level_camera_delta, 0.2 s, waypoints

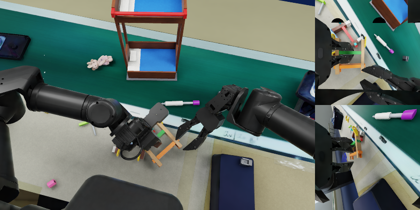R 93 767 180, -56 72 -40, 57 -1 -82, 39. L -11 809 203, 20 97 17, 67 0 -75, 14. Camera 881, 0 92 39, 100 0 0

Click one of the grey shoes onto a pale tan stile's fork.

R569485479501527492507 L500500500500500500486
